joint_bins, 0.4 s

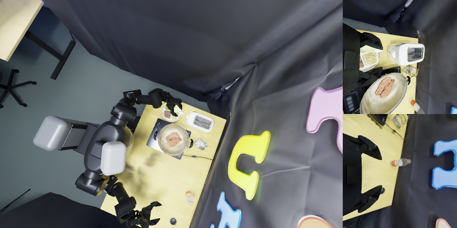R joints -4 -8 -18 -133 37 71 67, 483 -354 235, 78 18 -60, 24 -97 3, 92. L joints 21 18 39 -141 -12 81 -65, 326 423 174, 64 -21 -74, -15 -98 15, 65. Camera 337 202 1446, -6 14 -99, 93 38 0

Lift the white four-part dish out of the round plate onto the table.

128 128 128 128 128 128 128 255 130 153 138 163 134 138 112 88
